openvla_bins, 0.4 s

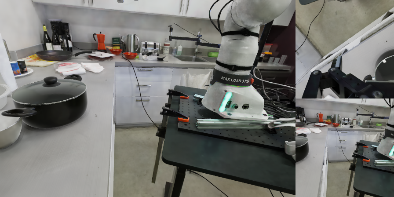R -61 -311 476, 2 79 61, -46 55 -70, 88. Camera 359, 7 -89 -44

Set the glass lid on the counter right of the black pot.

78 141 128 121 125 131 255
